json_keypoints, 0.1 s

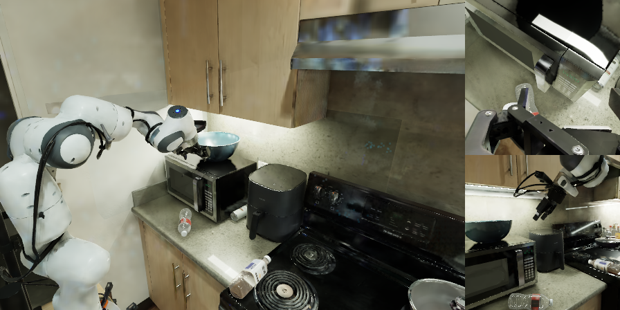R 615 174 406, 52 38 -77, 56 -83 -3, 88. Camera -125 -718 852, 70 62 -35, 67 -75 0
{"arm": {"points": [553.3, 129.4, 498.3, 585.1, 219.2, 407.4, 645.6, 129.7, 404.5]}}

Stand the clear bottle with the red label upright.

{"arm": {"points": [548.1, 140.8, 464.7, 574.8, 225.0, 367.0, 638.4, 137.3, 368.9]}}
